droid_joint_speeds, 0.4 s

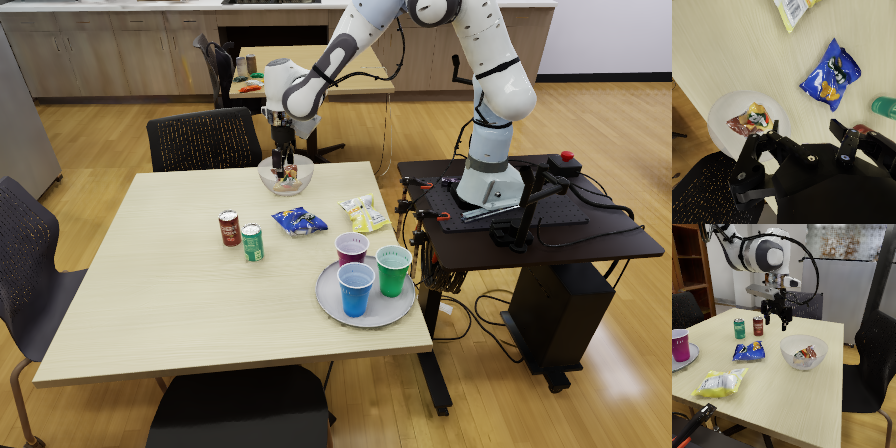R joints -2 30 -11 -112 9 142 1, 605 -125 144, 0 1 -100, 35 94 1, 87. Camera 578 1133 859, -9 -80 -60, -99 11 0

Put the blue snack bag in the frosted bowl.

[0.29, -0.02, -0.05, -0.13, 0.07, 0.09, 0.76, 0.00]
